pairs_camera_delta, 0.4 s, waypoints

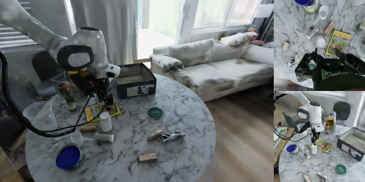R -155 70 648, 0 82 57, -64 -43 64, 74. Camera 561, 0 -83 -56

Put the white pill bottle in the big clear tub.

position x=-2 y=+11 z=-24 rotation rx=+0.1 ry=-0.6 rz=-0.5 grip=-1
